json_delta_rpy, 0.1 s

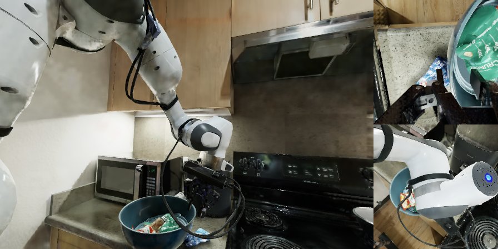R 507 -126 159, -1 28 -96, 0 96 28, 41. Camera -36 -300 428, 93 37 7, 37 -93 3

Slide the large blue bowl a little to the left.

{"arm": {"position": {"x": 0.2, "y": 1.0, "z": -3.9}, "grip": 0.45}}
